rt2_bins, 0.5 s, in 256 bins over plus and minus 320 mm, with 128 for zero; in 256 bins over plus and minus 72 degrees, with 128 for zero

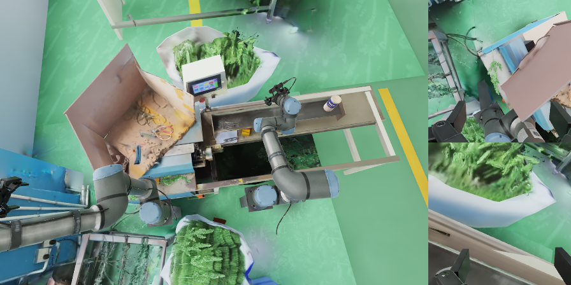R 601 -490 218, 67 0 -74, 34 -89 30, 88. L 124 713 555, 19 -7 -98, 87 -45 20, 87. Camera -48 -25 1447, 30 -4 -95, -14 -99 0

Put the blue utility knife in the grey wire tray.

0 90 204 130 114 148 190 1 128 128 128 128 128 128 0
